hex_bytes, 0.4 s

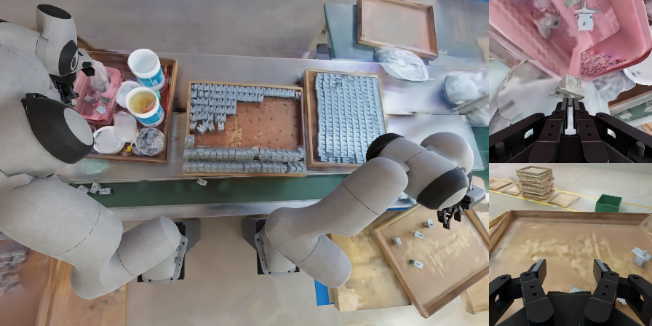R 958 848 -16, 40 51 -76, -88 0 -47, 58. L -590 794 433, -41 86 -31, 70 9 -71, 6. Camera 960, 10 96 24, 99 -10 0

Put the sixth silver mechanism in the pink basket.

80080080080080080051C8017FF7FB7FC809803FFB
